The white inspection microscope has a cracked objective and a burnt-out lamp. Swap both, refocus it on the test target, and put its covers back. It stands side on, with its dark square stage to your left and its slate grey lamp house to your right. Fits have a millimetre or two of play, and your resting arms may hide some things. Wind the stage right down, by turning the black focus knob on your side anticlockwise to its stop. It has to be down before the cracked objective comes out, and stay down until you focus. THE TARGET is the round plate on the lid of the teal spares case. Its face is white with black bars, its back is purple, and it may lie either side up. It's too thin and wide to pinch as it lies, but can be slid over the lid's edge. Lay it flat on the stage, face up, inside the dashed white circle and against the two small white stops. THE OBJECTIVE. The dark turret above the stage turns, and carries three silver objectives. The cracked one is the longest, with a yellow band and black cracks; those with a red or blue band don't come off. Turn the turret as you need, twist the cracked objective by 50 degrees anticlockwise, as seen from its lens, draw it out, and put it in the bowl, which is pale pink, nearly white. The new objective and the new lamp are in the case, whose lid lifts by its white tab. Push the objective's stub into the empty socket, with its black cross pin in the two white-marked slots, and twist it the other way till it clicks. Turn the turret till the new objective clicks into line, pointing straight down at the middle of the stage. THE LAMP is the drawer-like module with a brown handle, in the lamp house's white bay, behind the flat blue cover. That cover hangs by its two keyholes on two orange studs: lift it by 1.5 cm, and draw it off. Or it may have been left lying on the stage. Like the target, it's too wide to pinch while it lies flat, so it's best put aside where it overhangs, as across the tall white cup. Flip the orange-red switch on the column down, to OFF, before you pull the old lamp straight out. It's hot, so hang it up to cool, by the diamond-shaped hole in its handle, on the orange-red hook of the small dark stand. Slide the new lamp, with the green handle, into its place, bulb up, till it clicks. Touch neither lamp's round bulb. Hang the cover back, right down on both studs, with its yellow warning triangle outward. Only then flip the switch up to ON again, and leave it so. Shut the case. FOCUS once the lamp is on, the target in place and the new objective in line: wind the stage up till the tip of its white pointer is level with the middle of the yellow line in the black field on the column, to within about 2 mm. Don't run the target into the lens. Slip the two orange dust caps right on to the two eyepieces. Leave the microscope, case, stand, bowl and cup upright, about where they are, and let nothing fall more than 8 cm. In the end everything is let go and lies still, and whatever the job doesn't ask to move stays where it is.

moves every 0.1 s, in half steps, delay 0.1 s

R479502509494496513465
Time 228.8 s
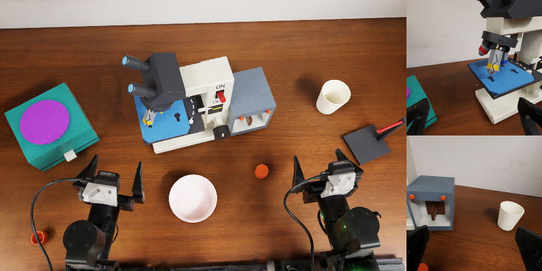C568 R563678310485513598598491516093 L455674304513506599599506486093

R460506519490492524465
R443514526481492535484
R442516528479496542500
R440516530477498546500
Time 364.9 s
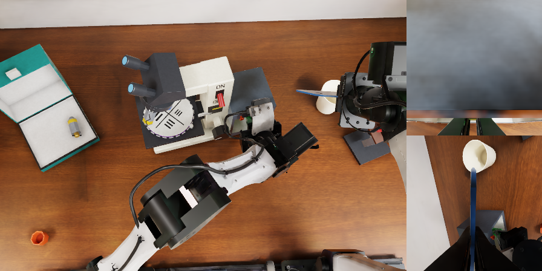C568 R573659335501584555496555416004 L531706344477554581596502526008

L497500517
L497500517
L496502515
L496500515
L496500515
L496502515
L497502517
L496500515
L496500515
L494502515
L494502515
L497500509500500500523
L498500502502500502523
L498500498500500502516
L514494486
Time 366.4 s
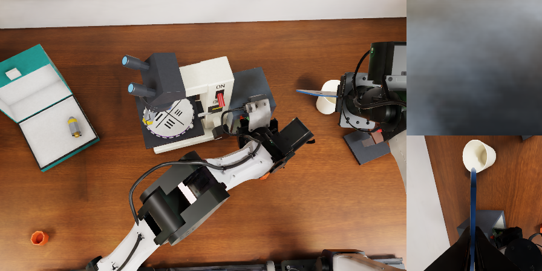C568 R573659335501584555496555416004 L529707347475554581596503528029

L517490483
L517490483
L521480468
L526468451
R488518486488494502496 L528456439505504495500
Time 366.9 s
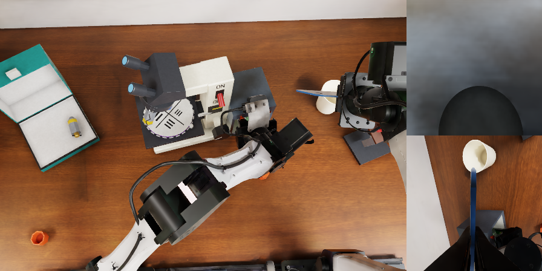C568 R573659335501584555496555416004 L528707346473554580596505528030

R475534474478490502496 L535442429509504490500
R456548467468486503496 L522432421516514489500
R438554468464482504496 L504428416524522488500
R448536480474486504496 L495440432519520495500
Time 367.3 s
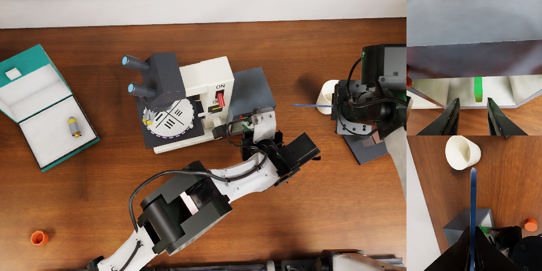C568 R570665330499590543499543410004 L531705337478551583597503524030

R442524489476488502496 L489452431517524503500
R432520491474490500496 L486460427521528505500
R437518496478492500496 L484466428516528510500
R436518502479494495496 L486464427516530514500
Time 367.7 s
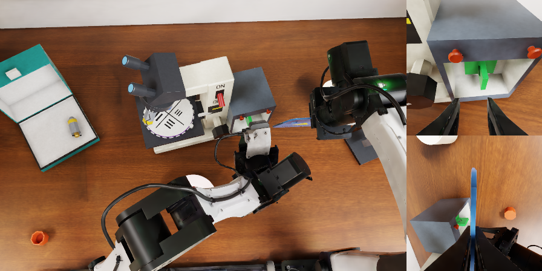C568 R560671326496596526508527404004 L529699329489541590599497514030

R432516507479494493496 L486464429518530509500
R427516512480492491496 L484468428516530512500
R428524516478492489496 L484470426516532514500
R434524517480490489496 L484472428518532511500
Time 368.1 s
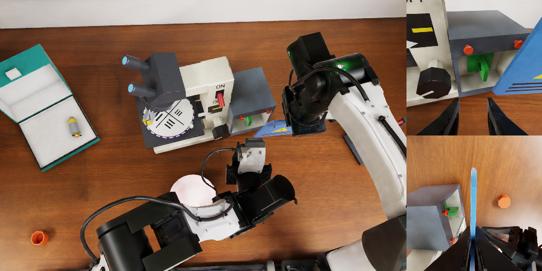C568 R548674327497599513515513402004 L526696321500531595600496501030

R440522520484490490496 L485476432516530514500
R460516515489494494496 L491484445510524514500
R468512517493496495496 L497488460504518512500
R472510517493496495496 L503486471501512506500
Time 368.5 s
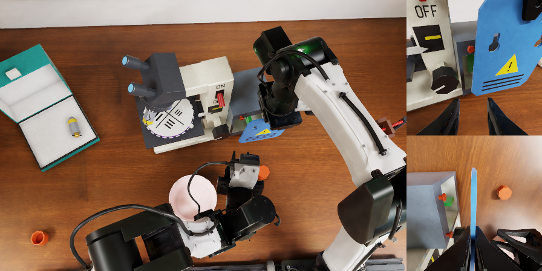C568 R539678329500600503522503402004 L523694314509523597600501491030

R472512517491494495496 L506484475502510500500
R476512514491494495496 L508484474502510498500
R482508515495496497496 L506486475499510496500
R485502517 L506486477499510496500
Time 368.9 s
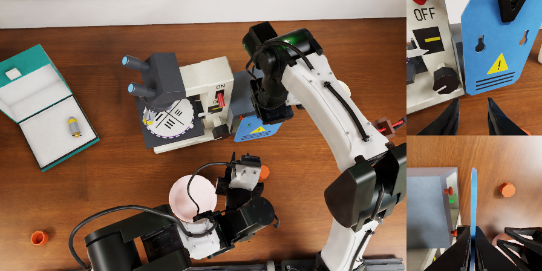C568 R536680332502600499524499403004 L523693314510523597599504489030

R488500516 L505488483499508496500
R488502516 L504498489
R490504514 L503504493
R491504510 L503504495
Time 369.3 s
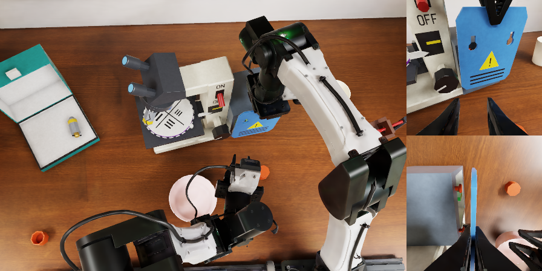C568 R534679335502600500524499403004 L524691312512522597599503487030

R495504505 L504500497
R496504501
R496504501
R496504501
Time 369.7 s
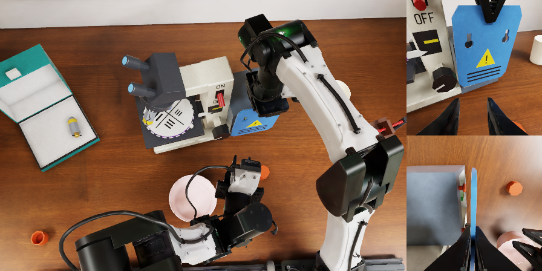C568 R534679336502600500524499403004 L524691311514522596599503485030

R496504501
R496506501
R498504498
hold
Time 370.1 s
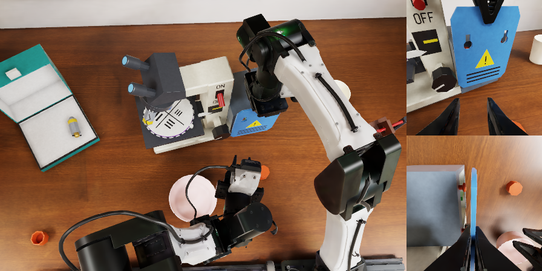C568 R534680336502600499524498403004 L524692311514523596599503485030

hold
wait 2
R500504502502498498496
R498510502503498495496
R496514503505496493496
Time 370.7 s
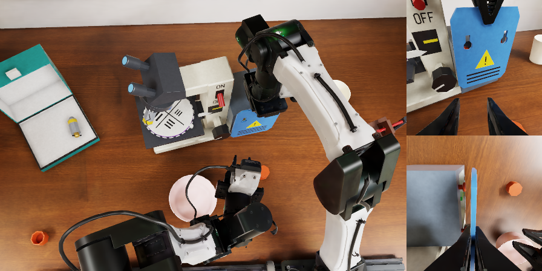C568 R533680336503600499525498403004 L524692311514523596599503485030

R498518500505496491496
R502518498503498491496
R505516495
R506512497
